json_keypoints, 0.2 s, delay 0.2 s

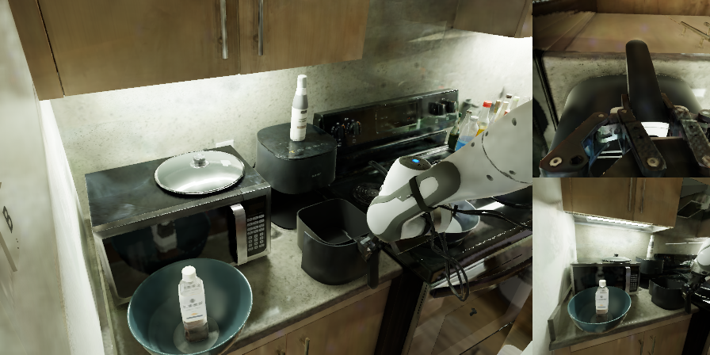R 471 -172 115, 22 -6 -97, 18 98 -1, 35. Camera 45 566 827, 67 -55 -50, -63 -77 0
{"arm": {"points": [445.0, -165.4, 232.3, 466.6, -198.8, 115.8, 476.4, -145.2, 115.0]}}

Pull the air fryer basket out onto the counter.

{"arm": {"points": [447.1, -166.8, 234.4, 471.3, -186.0, 117.7, 475.9, -160.6, 117.3]}}
